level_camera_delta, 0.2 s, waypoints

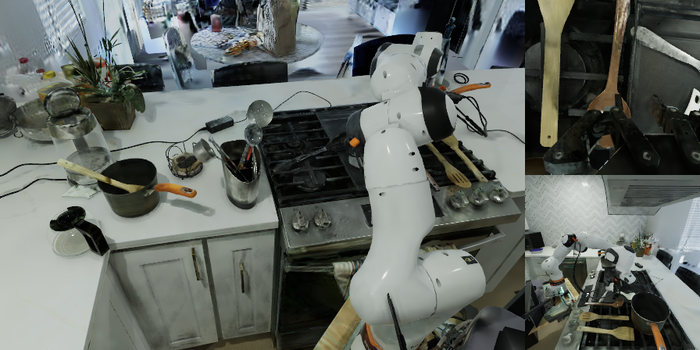R 509 675 978, 2 97 -23, -98 -3 -22, 40. Camera 769, 0 65 76, 100 0 0

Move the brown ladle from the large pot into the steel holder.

R521497499500506497501
